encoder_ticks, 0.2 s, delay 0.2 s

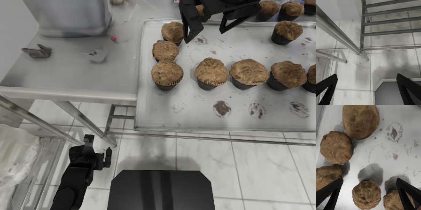R joints -106 29 98 -118 -114 -63 62, 522 -82 104, 24 9 -97, 39 -92 1, 92. L joints -30 -10 2 104 1 1 -32, 350 278 -299, 67 10 -73, -3 -99 -16, 99. Torso joints 100. Base. Camera 220 24 298, 50 0 -87, 1 -100 0
841,2381,3161,709,752,1326,2758,92,1703,1936,2073,3231,2055,2060,1685,99,100,0,0,2048

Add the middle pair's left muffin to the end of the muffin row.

868,2273,3126,778,746,1233,2747,92,1703,1936,2073,3231,2055,2060,1685,99,100,0,0,2048
